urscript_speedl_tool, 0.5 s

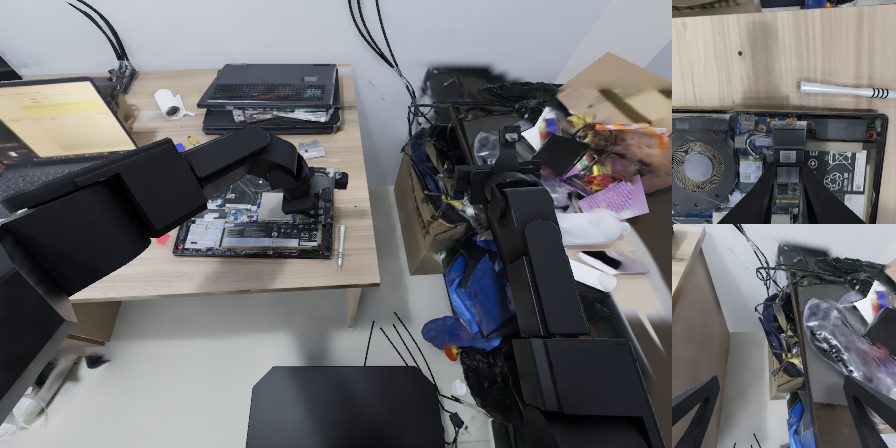R 302 473 395, 10 52 85, 99 -15 -3, 99. L -51 575 363, 29 96 0, -1 0 -100, 21. Base. Camera 630, 0 87 50, 100 0 0

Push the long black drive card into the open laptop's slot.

speedl(in_tool([0.000, 0.000, 0.000, 0.00, 0.00, 0.00]), a=5) # right
rq_move(2) # right
speedl(in_tool([-0.008, -0.006, 0.015, 0.00, 0.00, 0.00]), a=5) # left
rq_move(233) # left
set_base([0.000, 0.000, 0.000])
